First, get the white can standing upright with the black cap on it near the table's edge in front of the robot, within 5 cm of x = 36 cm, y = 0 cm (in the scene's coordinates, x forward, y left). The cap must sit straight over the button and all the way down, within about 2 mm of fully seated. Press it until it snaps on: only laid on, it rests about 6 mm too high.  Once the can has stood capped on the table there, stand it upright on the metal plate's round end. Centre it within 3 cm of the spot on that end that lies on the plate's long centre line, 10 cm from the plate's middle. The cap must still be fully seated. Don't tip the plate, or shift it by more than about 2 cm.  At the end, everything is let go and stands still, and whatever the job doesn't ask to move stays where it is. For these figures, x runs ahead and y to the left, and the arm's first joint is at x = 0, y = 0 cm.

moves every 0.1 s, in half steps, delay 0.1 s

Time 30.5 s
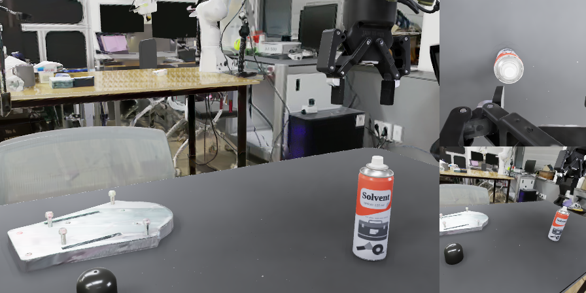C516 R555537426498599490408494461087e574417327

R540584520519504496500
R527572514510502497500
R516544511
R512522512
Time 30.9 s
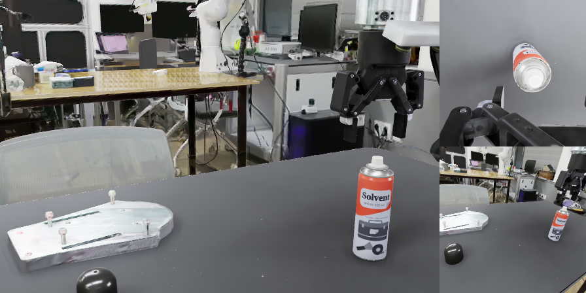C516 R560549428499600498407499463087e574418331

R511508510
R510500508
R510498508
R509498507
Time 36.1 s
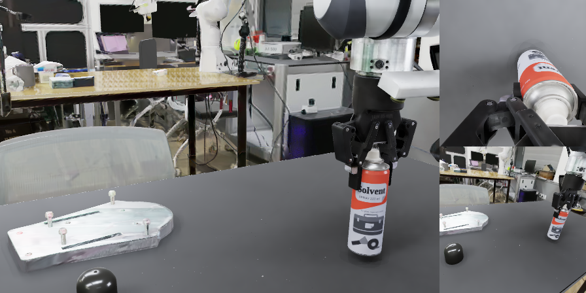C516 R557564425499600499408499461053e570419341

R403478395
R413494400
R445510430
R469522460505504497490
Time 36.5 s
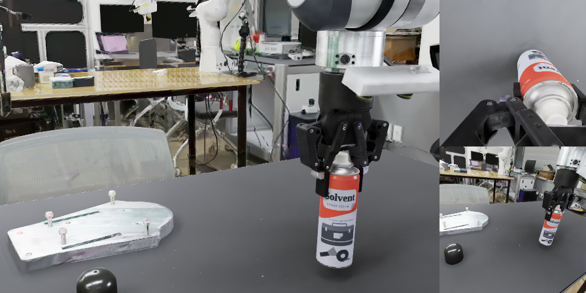C516 R542563410499600498408499460053e570418331

R489516486506506499490
R497508499504506500490
R497502507504506500490
R496498509504504500490
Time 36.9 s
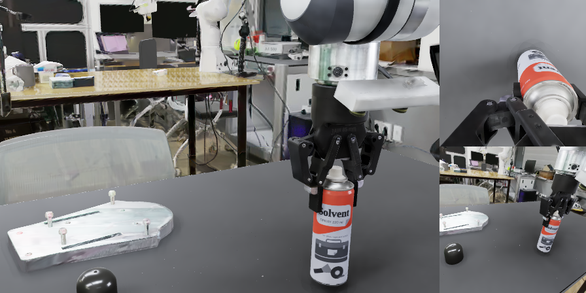C516 R540565406500600498408499460053e570418330

R496496509504504500490
R496496509
R497496507
R499498505
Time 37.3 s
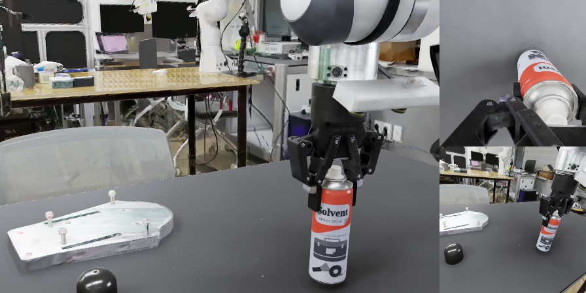C516 R539565406499600499408499462053e570418330

hold
hold
hold
hold
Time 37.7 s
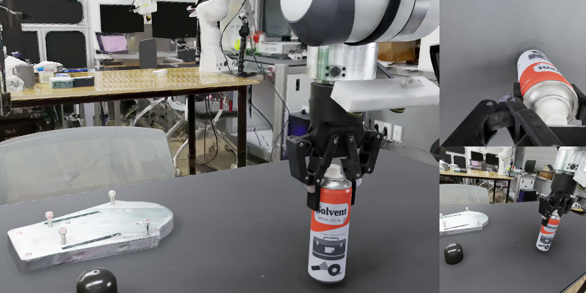C516 R539565407500600500407500462053e570418330

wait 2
R500506500
R501512502
R500518500
R500524500
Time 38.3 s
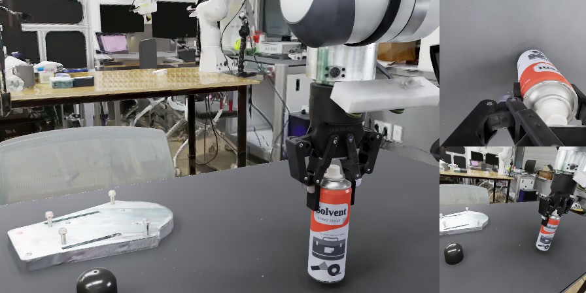C516 R539565407500600501408500462053e570418330

R500520500
R500514500
R500508500
hold
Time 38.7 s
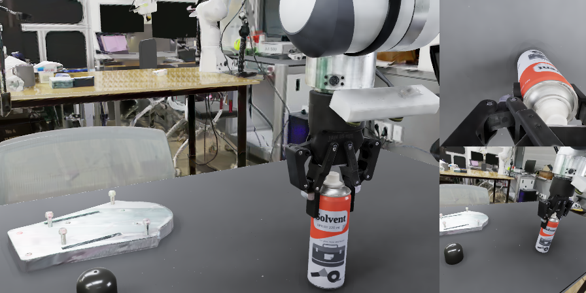C516 R539568407500600500408500462053e568418333

hold
hold
R500502500498502501535
R500502500498502501535
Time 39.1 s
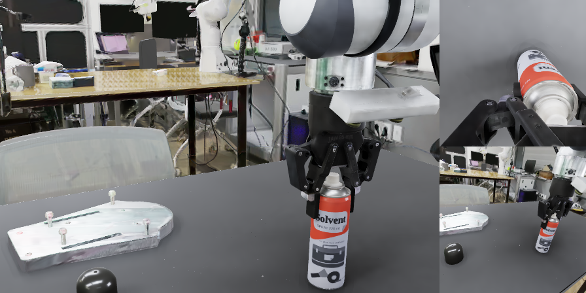C516 R539568407500600500408500462053e568418333

R500500500500502500535
R498500501500500500527
R499502498498500501518
R499502498498500501510
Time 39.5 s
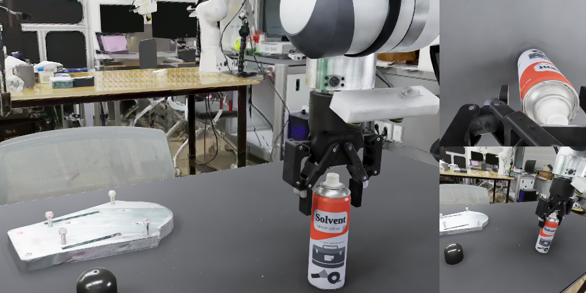C516 R539568407500600501407500462082e568418333

hold
hold
hold
hold
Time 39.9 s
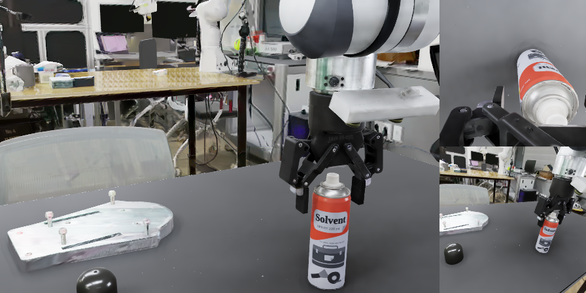C516 R539568407500600500407500463087e568418333

hold
hold
hold
R501476502
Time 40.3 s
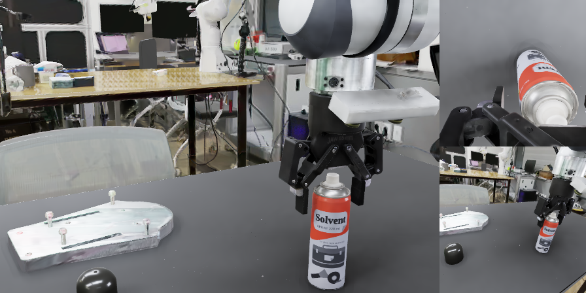C516 R539568407500600500407500463087e568418333

R500452500
R501408497
R500370496
R467366484
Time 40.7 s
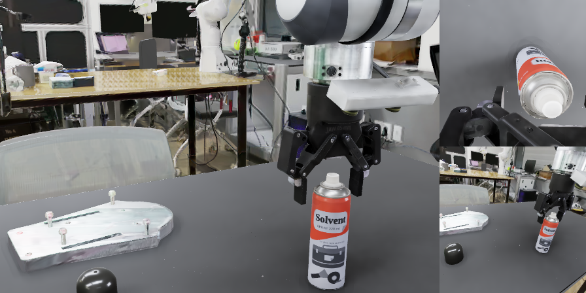C516 R538565408500600499407499462087e569418332

R436376475
R398428461
R372476453
R360516453500506496500
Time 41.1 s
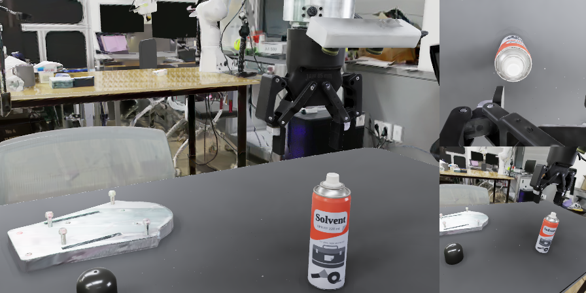C516 R527547406498600500408498460087e574417318

R359538458499506494500
R357550471500506496500
R354556477501508497500
R352558478499508498500
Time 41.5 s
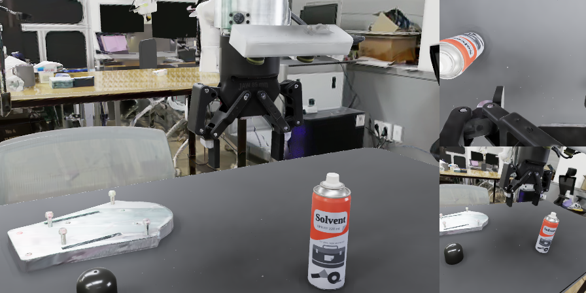C516 R509550399499600500409499459087e570417321

R350558478499508498500
R349558480501506497500
R350556482501504497500
R350560482
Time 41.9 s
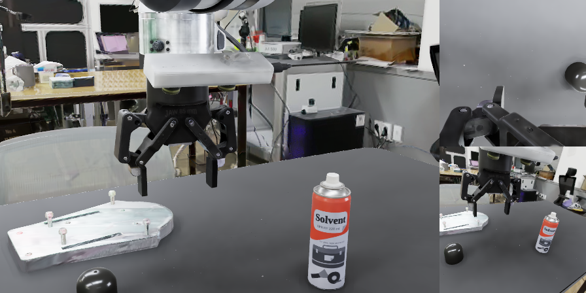C516 R484558393499600499408499460087e556420334

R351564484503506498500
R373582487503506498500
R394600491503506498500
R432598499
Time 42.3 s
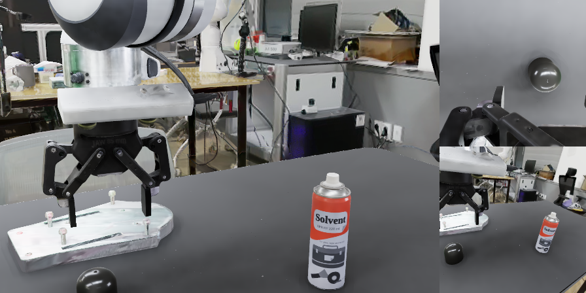C516 R466565389500600499408499460087e545425344

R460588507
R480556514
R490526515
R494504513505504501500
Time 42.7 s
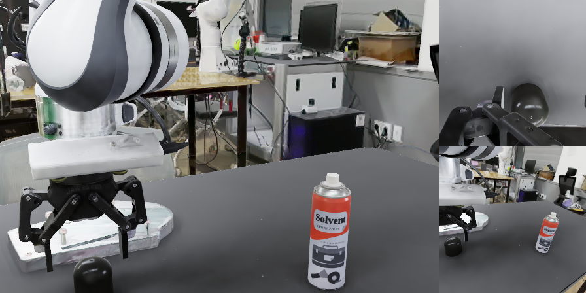C516 R458579388501600498408500461087e535433353

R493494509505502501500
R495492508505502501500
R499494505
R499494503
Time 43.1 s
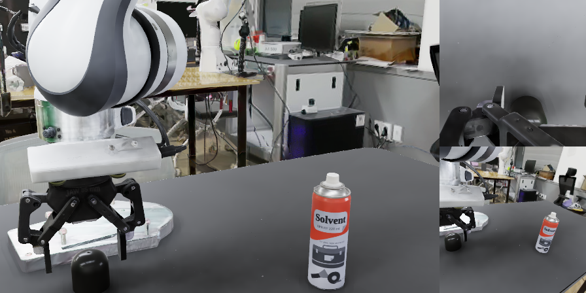C516 R458580389500600498408499461087e534434354

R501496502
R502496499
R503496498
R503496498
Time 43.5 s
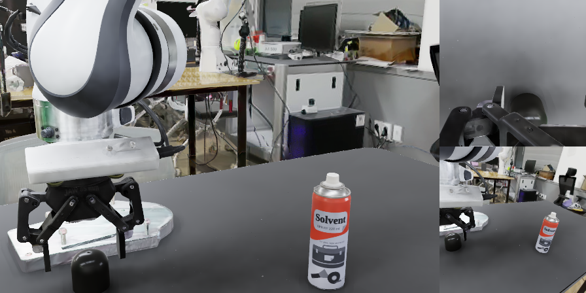C516 R457580390500600500407500462087e534434354

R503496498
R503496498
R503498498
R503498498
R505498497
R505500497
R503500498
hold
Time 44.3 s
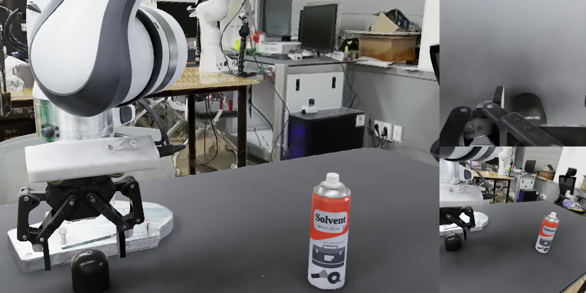C516 R457580389500600500407500462087e534434353

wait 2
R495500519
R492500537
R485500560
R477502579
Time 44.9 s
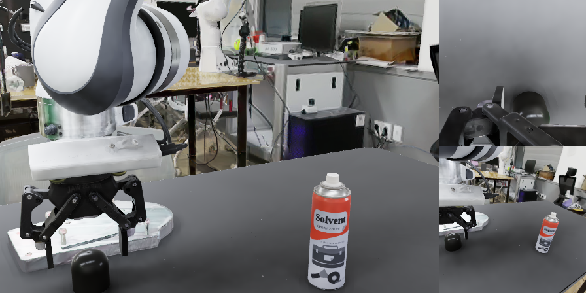C516 R458579390500600500407500463087e535434354

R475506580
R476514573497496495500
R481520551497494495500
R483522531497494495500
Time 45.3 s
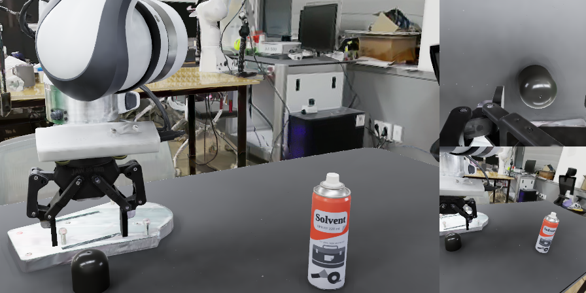C516 R456577401498600501406499465087e535435357

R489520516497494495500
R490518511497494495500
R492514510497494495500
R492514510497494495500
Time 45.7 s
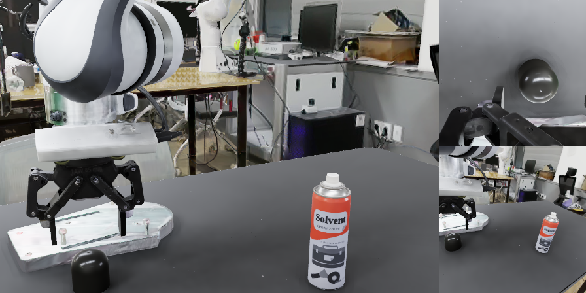C516 R455578403498600501407499464087e534437358

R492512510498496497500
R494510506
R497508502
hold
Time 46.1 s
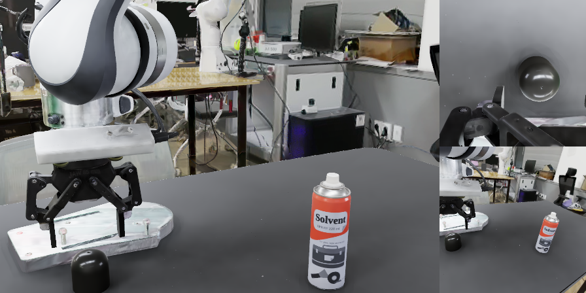C516 R454579404500600500407500462087e532438360

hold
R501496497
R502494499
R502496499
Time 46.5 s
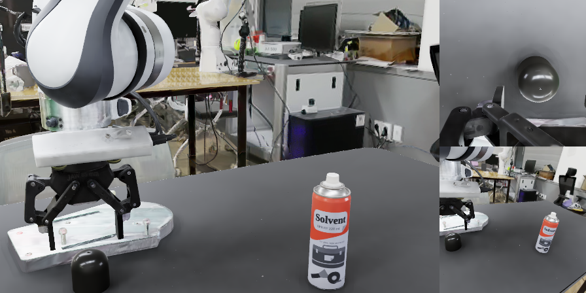C516 R454580404500600500407500462087e532439360

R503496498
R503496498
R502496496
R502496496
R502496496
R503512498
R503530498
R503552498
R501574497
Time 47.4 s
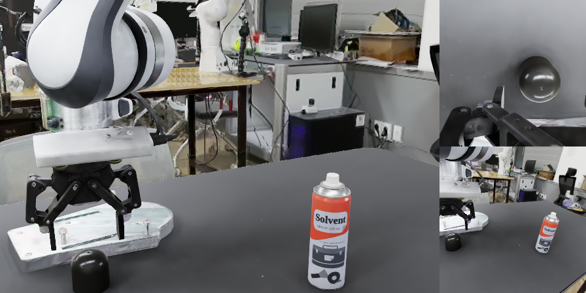C516 R454581404501600500407501463087e531439360

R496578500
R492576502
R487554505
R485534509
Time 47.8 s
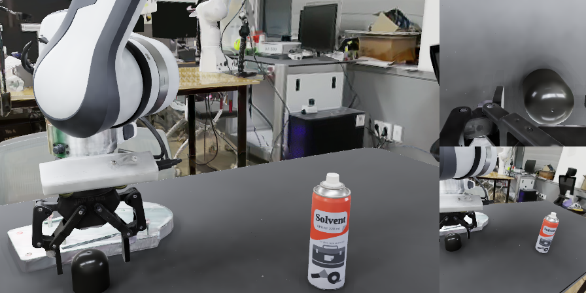C516 R456589403502600498407501463087e529443362

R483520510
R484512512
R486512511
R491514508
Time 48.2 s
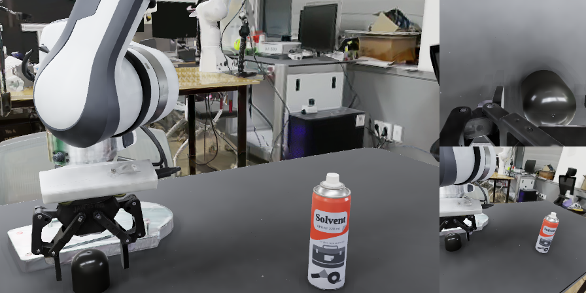C516 R455591403501600499407500463087e527444363

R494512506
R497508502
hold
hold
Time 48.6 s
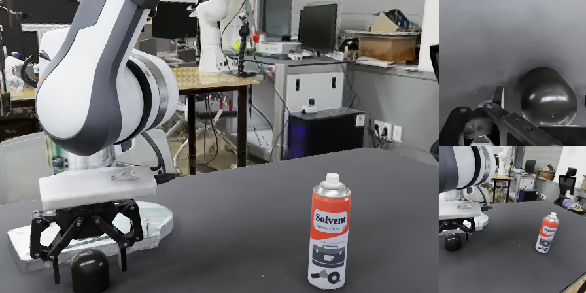C516 R454593404500600500408500462087e526446364

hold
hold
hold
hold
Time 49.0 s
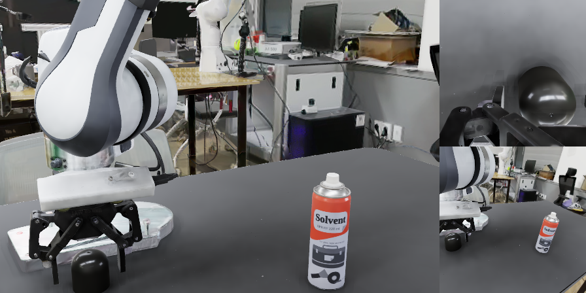C516 R454593404500600500407500463087e526446364

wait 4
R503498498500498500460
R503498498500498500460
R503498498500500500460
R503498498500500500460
